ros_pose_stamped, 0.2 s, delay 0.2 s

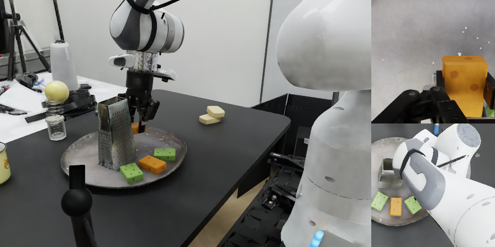R 548 -119 76, 0 19 -98, -100 -3 -1, 41. Camera -17 438 427, 52 -75 -40, -82 -57 1
pose: {position: {x: 0.5480, y: -0.1187, z: 0.0759}, orientation: {x: -0.714, y: 0.694, z: 0.065, w: 0.069}}
gripper: {position: 0.0407}

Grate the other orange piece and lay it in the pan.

pose: {position: {x: 0.5565, y: -0.1333, z: 0.0577}, orientation: {x: -0.716, y: 0.692, z: 0.061, w: 0.060}}
gripper: {position: 0.0010}
